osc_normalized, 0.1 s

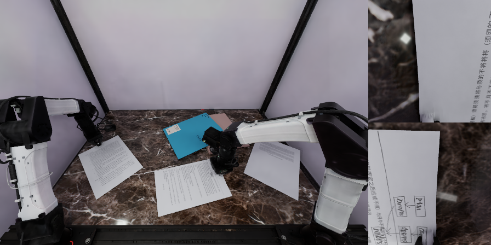R 234 -160 14, 0 -1 -100, 24 -97 1, 8. L 411 478 14, 0 -1 -100, -73 -68 1, 8. Camera -87 1 582, 76 0 -64, 0 -100 -1

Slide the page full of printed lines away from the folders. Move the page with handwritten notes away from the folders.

[-0.057, -0.005, 0.031, -0.006, -0.001, -0.017, 1.00, 0.015, -0.012, 0.041, 0.003, 0.000, -0.120, 1.00]
